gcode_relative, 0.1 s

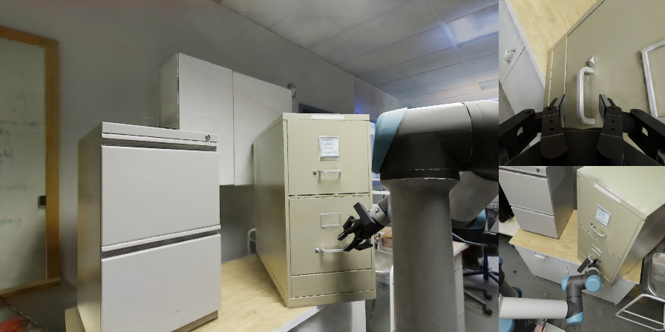R 516 -335 260, 71 21 -67, 69 -36 62, 41. Camera -27 518 539, 80 -59 3, -59 -80 -2

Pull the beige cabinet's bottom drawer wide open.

G91 G1 X2.0 Y1.2 Z-1.7 A0.0 B0.0 C0.0 S28.3
